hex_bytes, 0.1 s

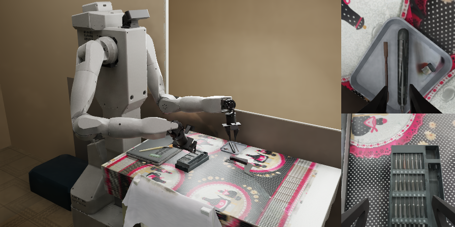R 96 805 1632, 37 79 49, 80 1 -60, 78. L 370 823 1810, 11 98 -19, -99 10 -3, 27. Camera 888, 0 34 94, 100 0 0

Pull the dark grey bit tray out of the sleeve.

80181F8107F88118022578078077FE8078117FBB3B
